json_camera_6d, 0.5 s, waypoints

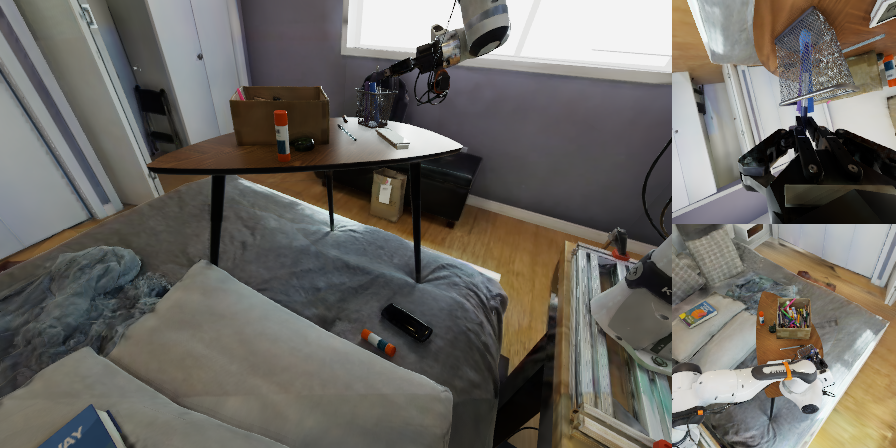R 136 -449 814, -94 25 22, -11 39 -91, 10. Camera 241, 3 -81 -58
{"arm": {"position": [0.136, -0.449, 0.814], "rotation": [0.318, 0.885, 0.341, -0.107, 0.391, -0.914], "gripper": 0.010}}

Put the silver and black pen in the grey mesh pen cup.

{"arm": {"position": [0.138, -0.435, 0.814], "rotation": [0.325, 0.882, 0.342, -0.109, 0.395, -0.912], "gripper": 0.026}}
